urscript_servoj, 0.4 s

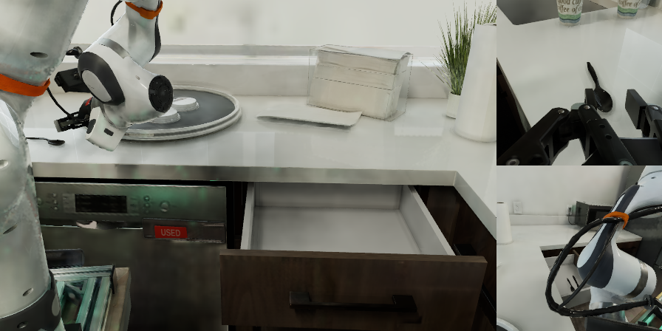R joints 23 30 59 -134 97 145 23, 600 58 311, 62 70 -34, 75 -66 1, 33. Camera -494 -238 667, 91 -11 -40, -12 -99 0
servoj([0.3956, 0.5210, 1.0330, -2.3346, 1.6962, 2.5287, 0.4025])
rq_move(154)

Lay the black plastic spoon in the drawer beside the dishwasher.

servoj([0.4171, 0.5372, 1.0282, -2.3207, 1.6897, 2.5751, 0.4273])
